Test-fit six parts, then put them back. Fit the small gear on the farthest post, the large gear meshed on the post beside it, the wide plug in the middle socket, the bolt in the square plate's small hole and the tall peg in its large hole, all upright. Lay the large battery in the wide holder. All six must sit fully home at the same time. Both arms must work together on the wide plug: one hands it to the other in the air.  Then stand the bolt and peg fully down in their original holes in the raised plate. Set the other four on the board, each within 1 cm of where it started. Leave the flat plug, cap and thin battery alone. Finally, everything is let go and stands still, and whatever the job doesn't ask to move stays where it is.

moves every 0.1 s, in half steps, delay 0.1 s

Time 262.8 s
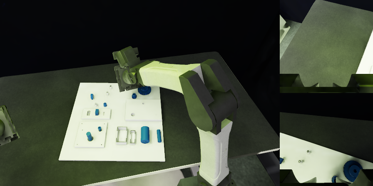C549 R483656390477571566595502531043 L401637321468576556587500549031

R458504453487526495500
R447504449485528494500
R459498458489522496500
R457496452491522496500
R459494451489526496500
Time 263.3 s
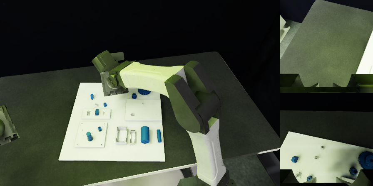C549 R473657383484575564598502522043 L401637321468576556587500549031

R448494451489528496500
R464496460491522496500
R462502448489522496500
R463504447488524493500
R457504452490526494500
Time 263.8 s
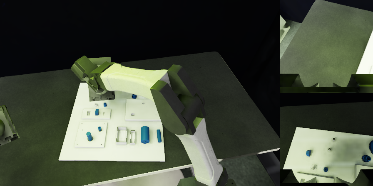C549 R461657375493579561599501510043 L401637321468576556587500549031

R466512456491522494500
R479520455491518494500
R497528471494514493500
R504528484498512495500
R508522497499508497500
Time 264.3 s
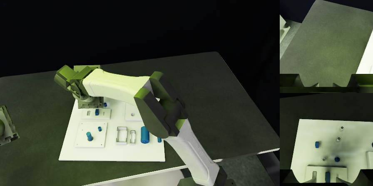C549 R454662368499582558600499503043 L401637321468576556587500549031

R505520498501506498500
R505522498
R503522499
R503522499
R502522501
